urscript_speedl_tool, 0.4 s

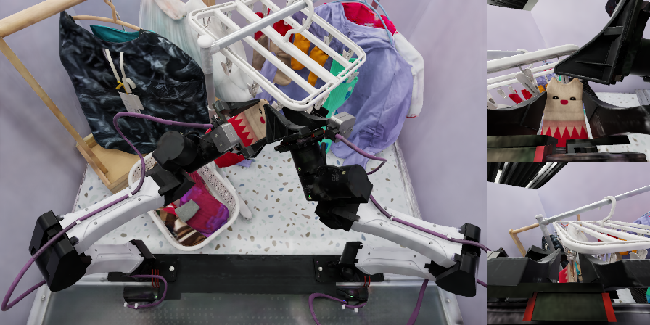R 75 485 401, -33 -50 81, 82 28 50, 37. L 48 535 410, 85 -38 37, 50 36 -79, 77. Camera 957, 1 87 49, 100 -1 0

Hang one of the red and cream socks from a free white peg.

speedl(in_tool([0.000, 0.000, 0.000, 0.00, 0.00, 0.00]), a=5) # right
rq_move(144) # right
speedl(in_tool([0.000, -0.001, 0.001, 0.01, -0.01, 0.00]), a=5) # left
rq_move(0) # left
